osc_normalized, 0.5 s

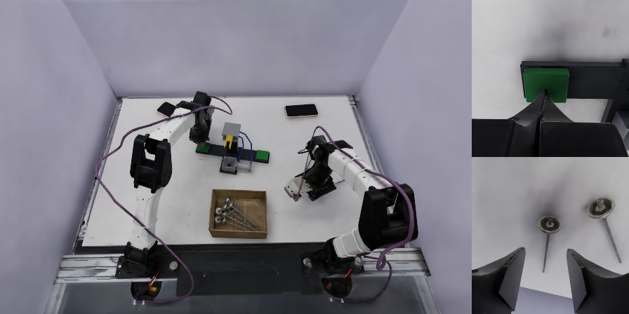R 246 -287 69, -5 3 -100, 89 46 -2, 51. L 467 145 42, 30 -6 -95, -18 -98 0, 0. Camera -158 15 926, 53 -1 -85, -2 -100 0

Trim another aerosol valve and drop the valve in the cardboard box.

[-0.009, 0.002, -0.142, 0.009, 0.016, -0.032, -0.04, 0.000, 0.000, 0.000, 0.000, 0.000, 0.000, 1.00]
